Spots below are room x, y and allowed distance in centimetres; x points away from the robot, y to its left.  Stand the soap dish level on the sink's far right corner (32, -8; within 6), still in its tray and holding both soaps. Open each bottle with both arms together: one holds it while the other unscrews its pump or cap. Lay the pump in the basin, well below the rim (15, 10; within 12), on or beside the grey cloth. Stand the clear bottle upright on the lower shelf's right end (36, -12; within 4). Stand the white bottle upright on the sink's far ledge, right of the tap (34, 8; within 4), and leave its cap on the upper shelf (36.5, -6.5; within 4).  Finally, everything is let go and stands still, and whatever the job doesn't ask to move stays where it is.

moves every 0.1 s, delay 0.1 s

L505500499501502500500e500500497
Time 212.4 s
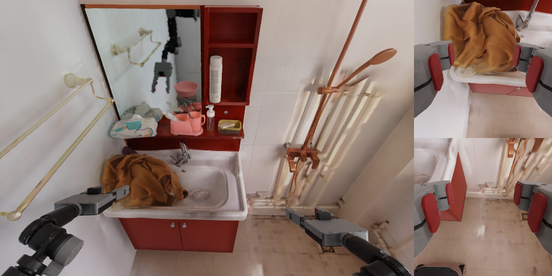C538 R606692364500568574600500500104e610627227 L397684386498564576600502500105e394625247 E500539

R496501499 L522503495502506500500e502502490
R496501499 L543506488504511500500e504504482
R498500500 L563505481506516499500e505506472
R498500500 L579502471507519498500e506505465
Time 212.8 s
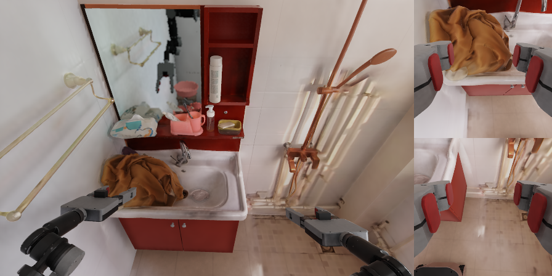C538 R606692364500567574600500500106e610627227 L410685384508560579599504487106e395626241 E500539

R497500500 L590495461510520496500e507504458
L596486450512521495500e508501452
L595476442513520493500e508498450
L589462438514518491500e509494450
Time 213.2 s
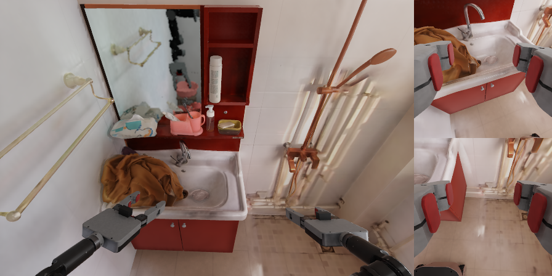C538 R606692364500568574600500500106e610627227 L449679367536545582591504458106e398627224 E500539

L577452437515514490500e509490450
L563443440515510488500e508487453
L548441445514507489500e507485458
L532442454512504490500e506484464
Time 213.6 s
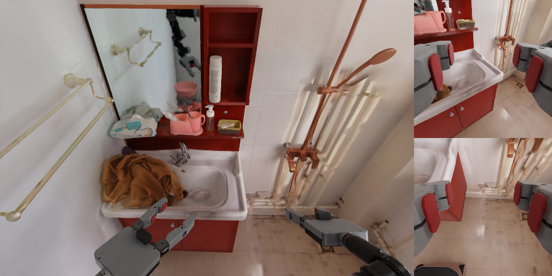C538 R606692364500568574600500500106e610627228 L480657342557519580581505441106e402623205 E500539

L520450464510502491500e506485471
L511462474508500493500e505488479
L504478485504500496500e503492487
L501492495e501497495
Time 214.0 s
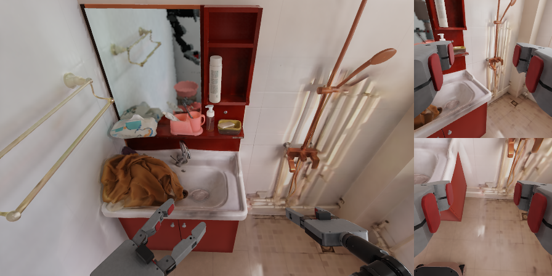C538 R606692364500568574600500500106e610627228 L488638328561501580580505440106e404618194 E500539

hold
hold
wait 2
R491492507502499501500e500500503
R467470525506495503500e498501513
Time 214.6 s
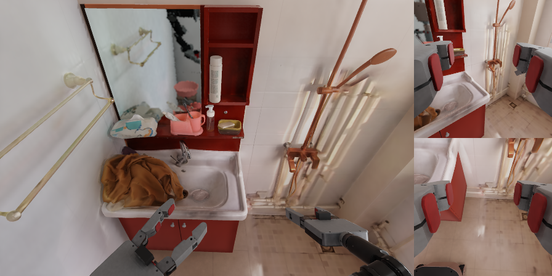C538 R606691364500567574600500500106e610627229 L488637328561500579579504439106e404617193 E500539

R436438544512491505500e496502526
R409405556518487507500e494500536
R390381552522483508500e492498544
R433425528513490505500e495498527
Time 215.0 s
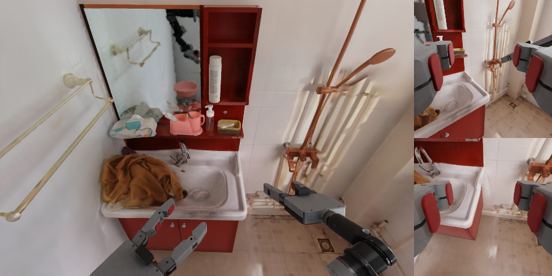C538 R575662382482551584598507516106e608627239 L488636328561500579579504439106e404617193 E500539

R430417516514489505500e494495529
R398376510521483507500e491491541
R432412504515488505500e493493529
R438420490513489504500e493491527
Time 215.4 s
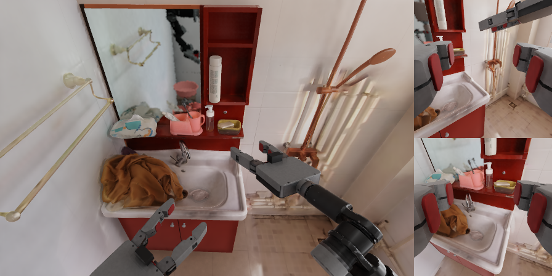C538 R540620389462527588592509537106e605624254 L488636328561500580580504440106e404617193 E500539

R417394476517485505500e491486536
R417389465519483506500e490484536
R441421465514487504500e493487526
R467455477508492502500e495491516
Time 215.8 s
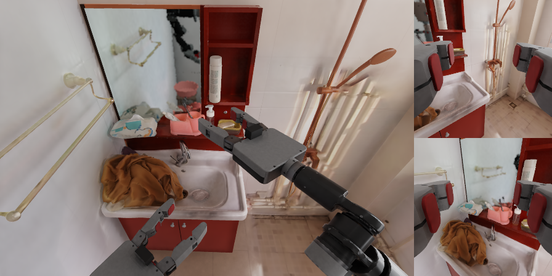C538 R510581378443504582582505557106e602620266 L488636328561500580579504439106e404617193 E500539

R487483491503497500500e497496507
R498497498
hold
hold
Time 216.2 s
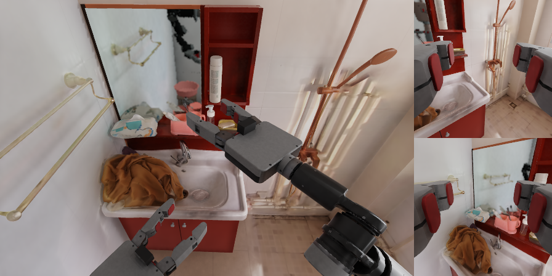C538 R504575374439500580579502561106e601618269 L488636328561500579579504439106e404617193 E500539

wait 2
B504498500
B509496501
B514494502
B517493502
B517492502
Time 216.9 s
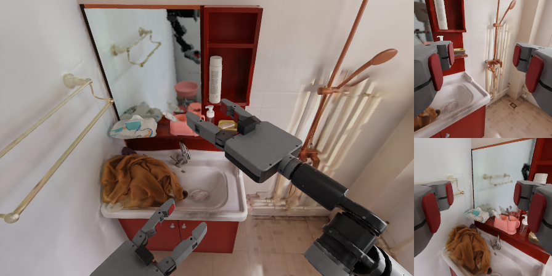C538 R504574375439500580579502561106e601618270 L488636328561500579579504439106e404617193 E500539

B517492502
B517492503
B517492503
B518492503
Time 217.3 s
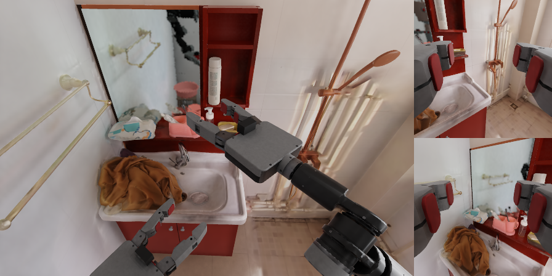C539 R502576377438500579579502562106e600620273 L487638330560500580580504440106e404619194 E500539

B518492503
B518492503
B517492503
B517492503
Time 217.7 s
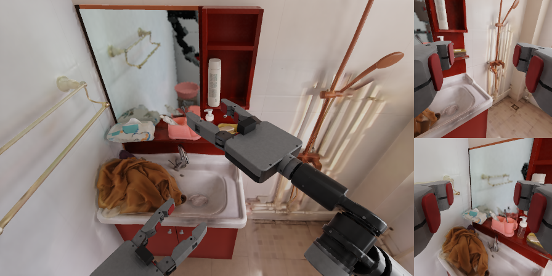C539 R503576377438500579579502562106e601619272 L488638330560500580580504440106e405618194 E500539

B517492503
B517492503
B517492503
B517492503
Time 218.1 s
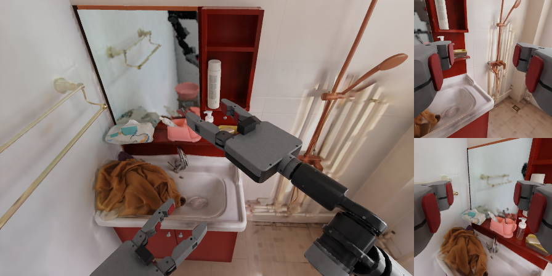C539 R500575376439500579579502561106e597619271 L484638329561500580580504439106e400618194 E500539

B517492503
B517492503
B518492502
B518492503
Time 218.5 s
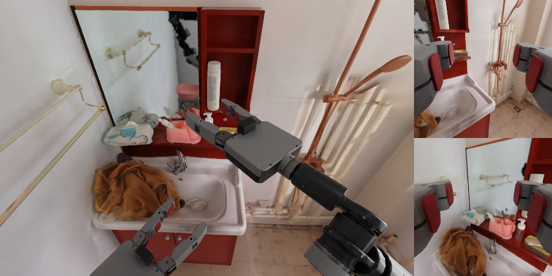C539 R500575378440500580580502560106e595619272 L483637332561500579579504439106e398618197 E500539

B518491503
B518491503
B517491503
B517492503
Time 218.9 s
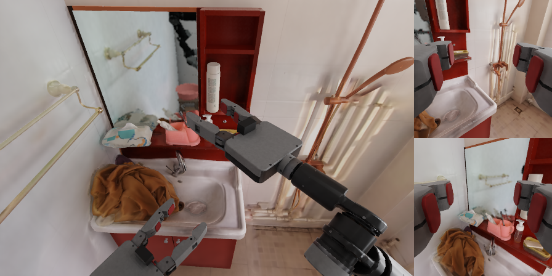C539 R499574375438500579579502562106e597617271 L484636328560500580580504440106e401617192 E500539

B517492503
B517492503
B517492503
B517492502
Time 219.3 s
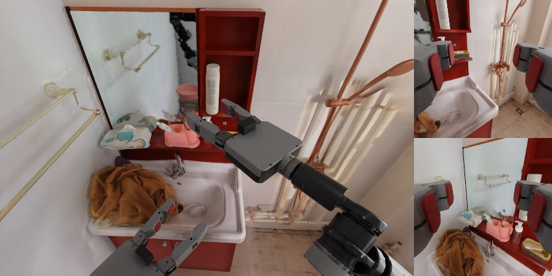C539 R502576376439500579579502561106e599620271 L486638329560500580580504440106e403619193 E500539

B517492503
B517492503
B518492503
B518492503
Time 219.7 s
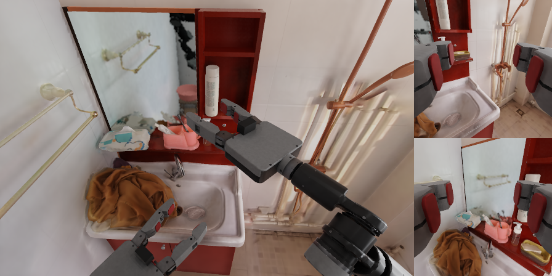C539 R500575375439500579579502561106e598618271 L485637329560500580580504440106e401617193 E500539

B518492503
B517492503
B517492503
B517492502
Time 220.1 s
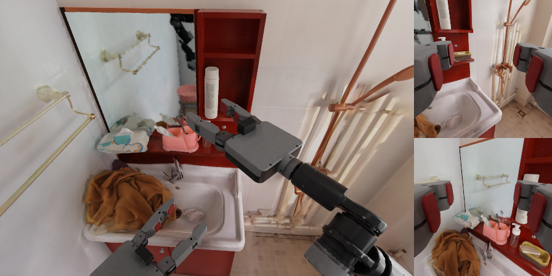C539 R500576375439500580580502561106e597620270 L484638328561500579579504439106e400619193 E500539

B517492502
B517492503
B517492503
B517492503
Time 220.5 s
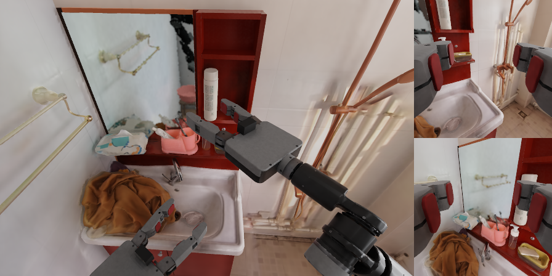C540 R502576375440500580580502560106e598620270 L486638329561500579579504439106e401619194 E500539

B518492503
B518492503
B518492503
B517492503
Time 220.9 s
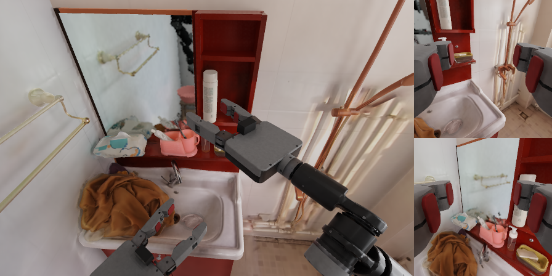C539 R501576376439500579579502561106e599619272 L486638329560500580580504440106e403618194 E500539

B517492503
B517492503
B517492503
B517491503
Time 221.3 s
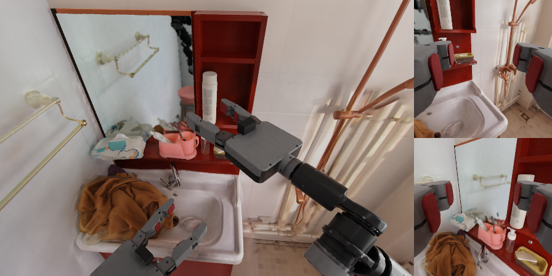C540 R500577376439500579579502561106e596621271 L484639329561500580579504439106e400620194 E500539

B517491503
B517492503
B518492503
B518492503
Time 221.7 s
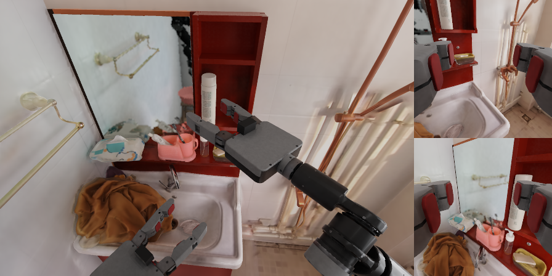C539 R501576373439500579579502561106e598619268 L485638326560500580580504440106e402618191 E500539

B518492502
B517492503
B517492503
B517492503
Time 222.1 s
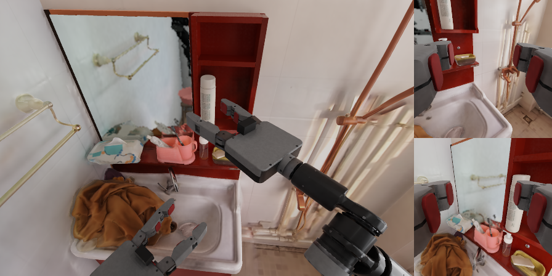C539 R500576376439500579579502561106e598620271 L485638329560500580580504440106e401619194 E500539

B517492503
B517492503
B517492503
B517492503
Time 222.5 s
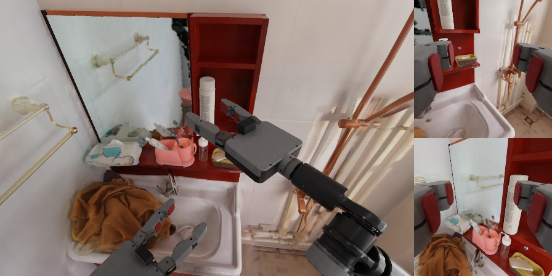C539 R505577378440500580580502560106e601621272 L489639331561500579579504439106e404620197 E500539

B517492503
B518491502
B518491502
B518491503
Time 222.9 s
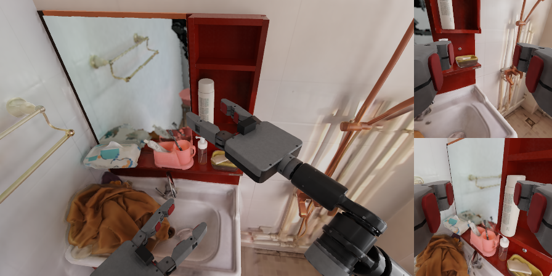C539 R505576378439500579579502561106e602620273 L490638331560500580580504440106e406619196 E500539

B517492503
B517492503
B517492503
B517492503
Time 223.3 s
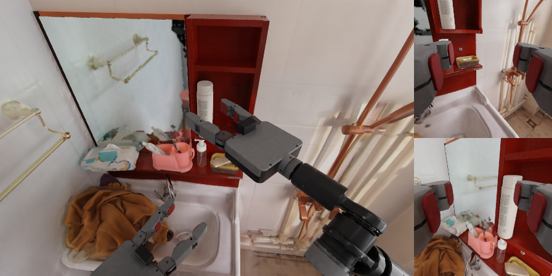C539 R502571374438500579579502562106e600614270 L487633328560500580580504440106e404614192 E500539

B517492503
B517492503
B517492503
B517492503
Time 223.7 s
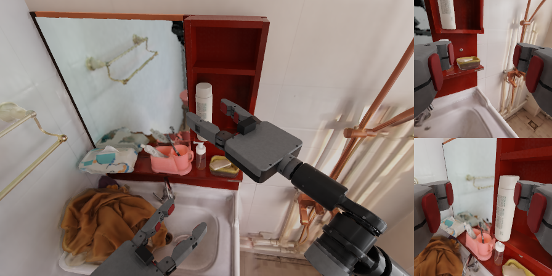C539 R504580376440500580580502560106e600623271 L488642330561500579579504439106e403623195 E500539

B517492503
B517492503
B518492503
B518492503
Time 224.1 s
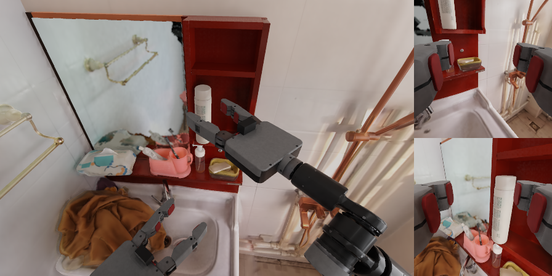C540 R505575371438500579579502562106e603619267 L490637324559500580580504441106e408618188 E500539

B518492503
B517492502
B517492503
B517492503
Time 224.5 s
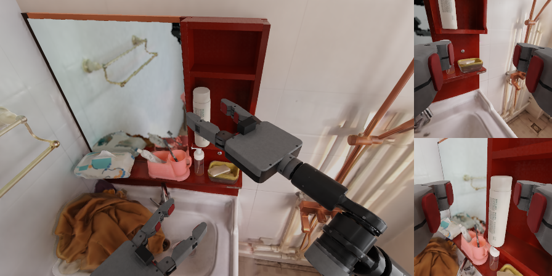C539 R500575375440500580580502560106e596619269 L484637329562500579579504438106e398618195 E500539

B517492503
B517491503
B517491503
B517491502
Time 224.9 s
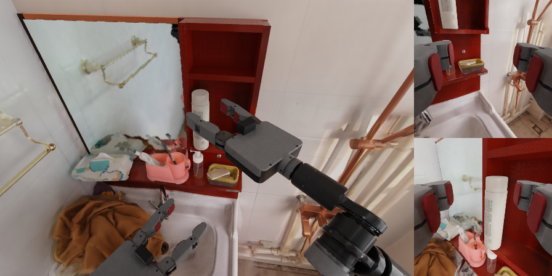C539 R501576374438500578578502562106e599619271 L486638327559500581581504441106e404618191 E500539

B517492502
B517492503
B517492503
B517492503
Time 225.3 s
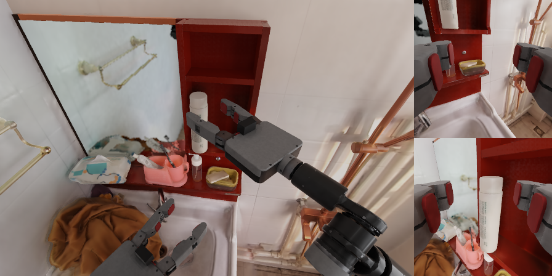C539 R504572378439500579579502561106e601616272 L488634331561500580580504439106e404615196 E500539

B513494502
B508496501
hold
hold
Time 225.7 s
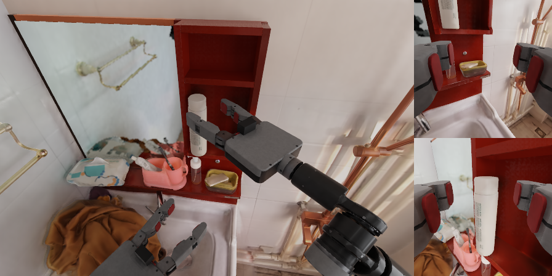C539 R498577372438500578578502562106e597621268 L483640325559500581581504441106e401620188 E500539

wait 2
R499498504500500500490
R497496507500500501490
R495495509500500501486
R495495511500500500483
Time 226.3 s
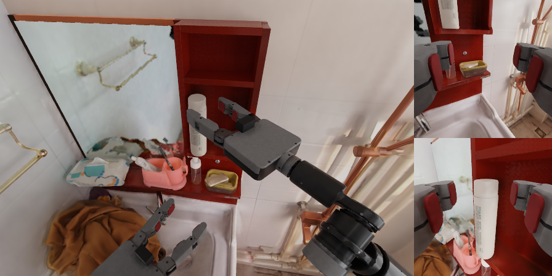C539 R497576373438500578578503562089e596620270 L483640325559500581581504441106e401620188 E500539

R495495512500499500494
R494496511
R494498510500500500507e488497503
R493499510e486498501
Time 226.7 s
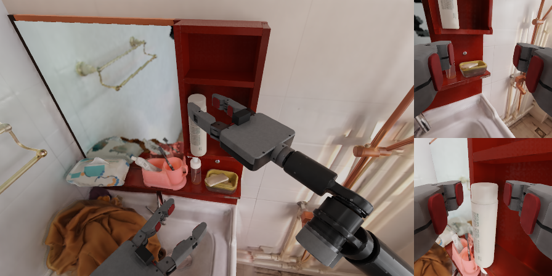C539 R494574378437500578578503563072e594618273 L483640325559500581581504441106e401620188 E500539

R492499510500500500505
R493500509
R496499505
R497499504
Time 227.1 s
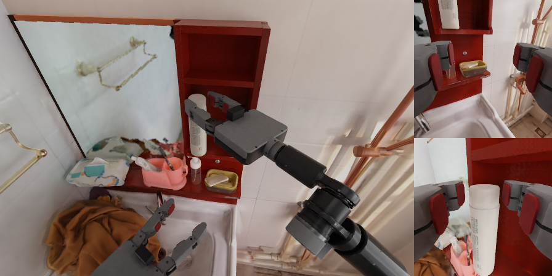C539 R492575381437500578578503563072e591617274 L483640325559500581581504441106e401620188 E500539

R496500505
R497500504
R498500503
R498499502500500501486
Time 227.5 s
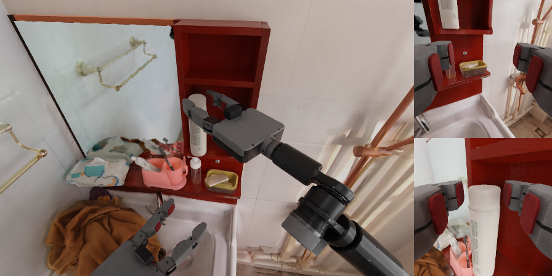C539 R490575383437500578578502563073e589616275 L483640325559500581581504441106e401620188 E500539

R499499502500500501482
R497500503500500500477
R496500505500500500478
R496500505499500500493
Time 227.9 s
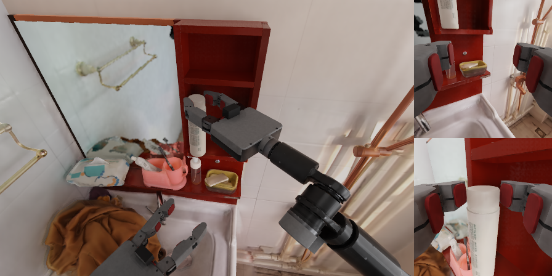C539 R489574384437499578578503563039e589616275 L483640325559500581581504441106e401620188 E500539

R498500503499500500508
R498499503500500500470
R497499504500500500472
R497500504500500500478
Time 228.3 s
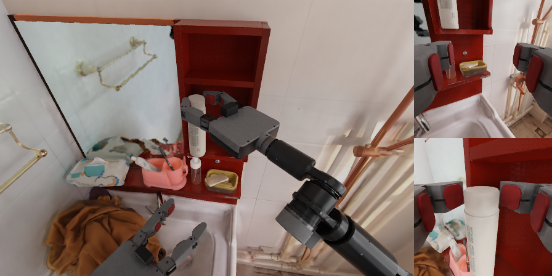C539 R488575386437500578578503563027e588615276 L483640325559500581581504441106e401620188 E500539

R498500503500500500480
R498500503500500500480
R498500502500500500480
hold
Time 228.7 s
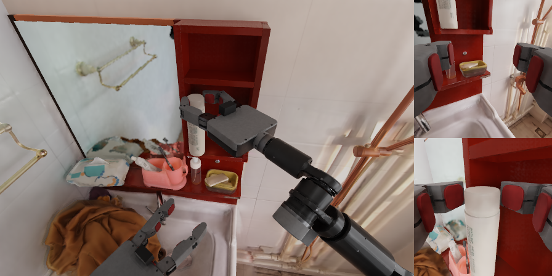C539 R487575387437500578578503563026e587614277 L483640325559500581581504441106e401620188 E500539

R500496500
R500493500
R500491500
R500492500
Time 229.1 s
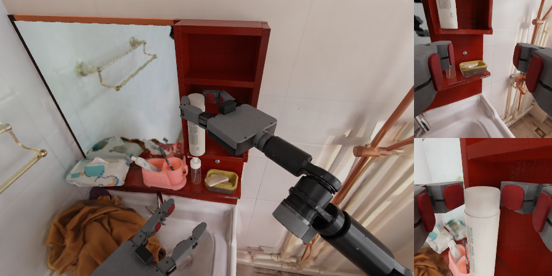C539 R487574388437501578578504562026e587613277 L483640325559500581581504441106e401620188 E500539

R500494500
R500497500
hold
hold
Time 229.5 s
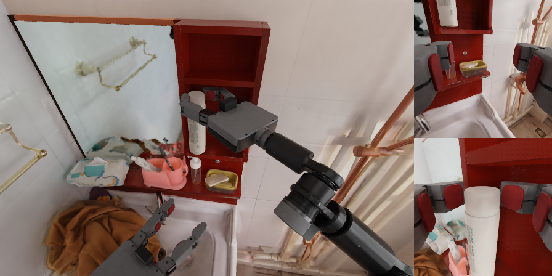C539 R487573388438501578578504562026e586612278 L483640325559500581581504441106e401620188 E500539

hold
R501500495
R502500489
R501500488
R501500489
R502500489
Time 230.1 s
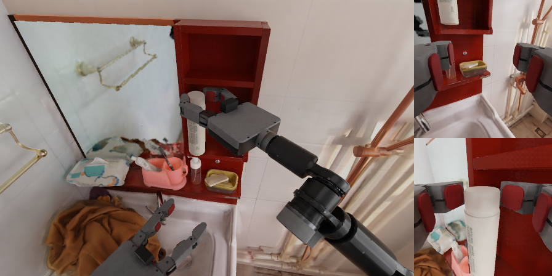C539 R488571384437500578578504563026e586613277 L483640325559500581581504441106e401620188 E500539

R502500491
R501500492
R501500493
R501500493
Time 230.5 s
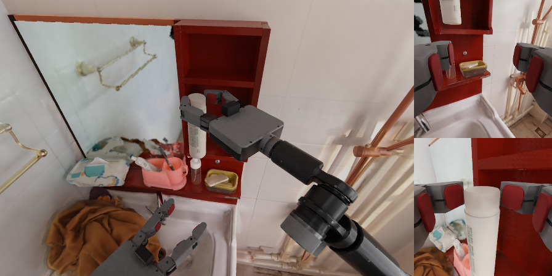C539 R488571380437500578578504563026e587615275 L483640325559500581581504441106e401620188 E500539

R501500493e496504494
R501500494e496504494
R501500495
R500500497
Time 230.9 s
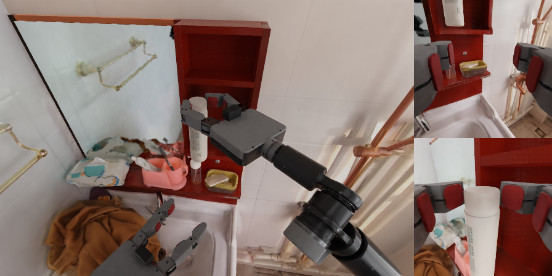C539 R489572377437501578578503562026e586617273 L483640325559500581581504441106e401620188 E500539

R500500497
R501500496
R501500496
R500500497
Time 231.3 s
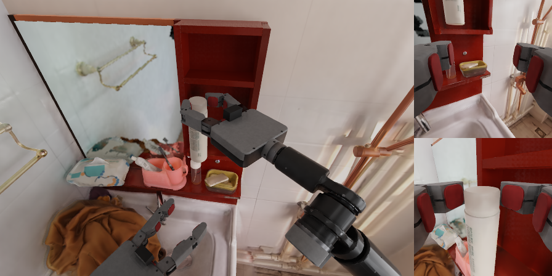C539 R489571376437500578578503563026e586617273 L483640325559500581581504441106e401620188 E500539

R500500497
R501500497
R501500498
R500500498
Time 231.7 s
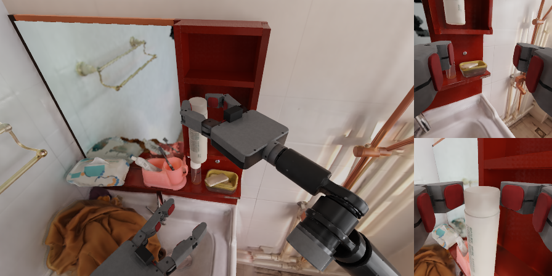C539 R489571375437500578578504563026e586617272 L483640325559500581581504441106e401620188 E500539

hold
R501498496
R502496494
R501497496
